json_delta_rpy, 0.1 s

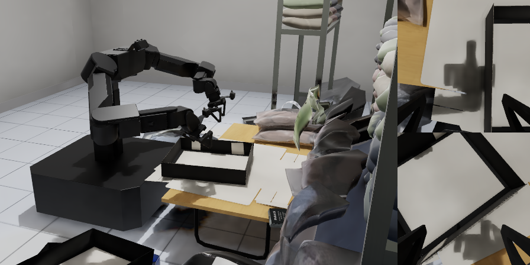R 461 -176 173, 26 49 -83, 88 -47 0, 99. L 428 192 170, 34 4 -94, 13 -99 0, 99. Camera 1005 -1658 793, -33 88 -34, 94 35 0

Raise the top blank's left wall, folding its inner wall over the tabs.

{"done": true}
